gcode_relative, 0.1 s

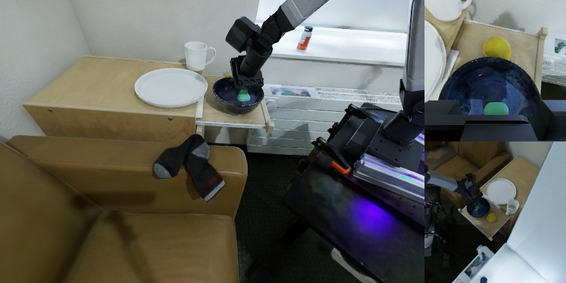R 417 77 29, 46 -32 -83, -54 -84 2, 41. Camera 92 573 390, 46 -51 -72, -70 -71 6

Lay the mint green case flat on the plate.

G91 G1 X13.5 Y8.5 Z7.7 A0.2 B-0.8 C3.0 S0.0
